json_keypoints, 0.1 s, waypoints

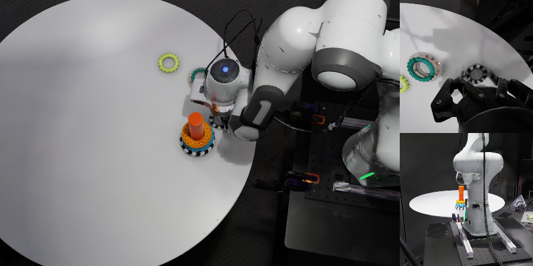R 430 -71 12, -1 1 -100, -66 75 1, 76. Camera 413 429 1489, 5 -29 -96, -99 -15 0
{"arm": {"points": [430.9, -71.8, 131.5, 462.0, -107.2, 11.1, 398.4, -34.7, 12.0]}}

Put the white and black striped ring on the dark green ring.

{"arm": {"points": [431.2, -71.6, 129.4, 449.7, -92.7, 9.5, 413.1, -50.3, 9.4]}}
